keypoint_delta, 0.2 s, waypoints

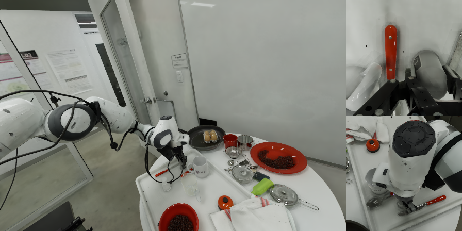R -77 624 693, 7 100 5, -57 0 82, 41. Camera 666, -8 39 92, 98 21 0

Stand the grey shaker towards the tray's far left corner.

R498500506477500532523501466
